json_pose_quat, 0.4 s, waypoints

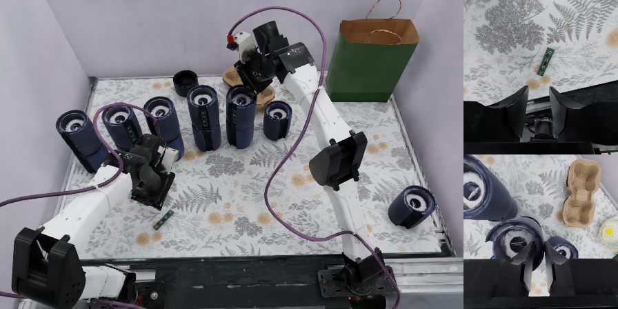R 508 -58 232, 51 46 -72, 71 -70 5, 16. L 222 222 106, 25 -6 -97, -39 -92 -5, 34. Camera -178 11 952, 54 -1 -84, -6 -100 -3
{"right": {"position": [0.508, -0.058, 0.232], "rotation": [0.122, -0.853, -0.366, -0.351], "gripper": 0.016}, "left": {"position": [0.222, 0.222, 0.106], "rotation": [0.002, 0.971, -0.203, 0.127], "gripper": 0.034}}

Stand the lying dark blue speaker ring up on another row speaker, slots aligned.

{"right": {"position": [0.507, -0.059, 0.225], "rotation": [0.120, -0.857, -0.366, -0.341], "gripper": 0.035}, "left": {"position": [0.225, 0.210, 0.047], "rotation": [0.033, 0.925, -0.356, 0.125]}}
